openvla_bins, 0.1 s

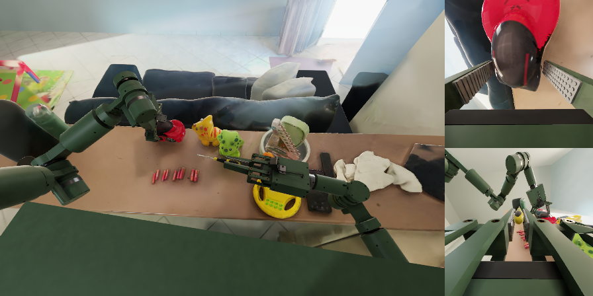R 22 43 554, -97 -21 14, 25 -71 66, 14. L -263 -82 804, -8 23 97, -11 96 -24, 85. Base. Head 8 57. Camera 698, 0 -54 -84

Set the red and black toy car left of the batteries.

128 128 128 128 128 128 0 127 126 125 128 131 126 212 128 128 128 128 128
